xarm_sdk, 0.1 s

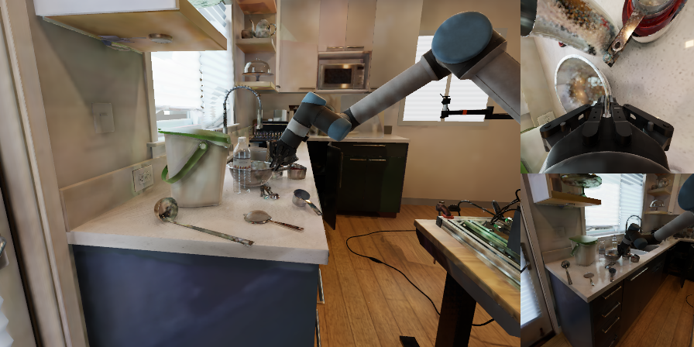R 822 -220 80, 49 -10 -86, -84 18 -50, 8. Camera 737 807 294, 13 -96 -23, -99 -14 0
arm.set_servo_cartesian([821.9, -220.1, 80.1, -149.8, 0.2, -102.1])
arm.set_gripper_position(81)

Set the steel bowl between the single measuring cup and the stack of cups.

arm.set_servo_cartesian([829.4, -223.3, 84.9, -150.3, 0.0, -102.1])
arm.set_gripper_position(1)
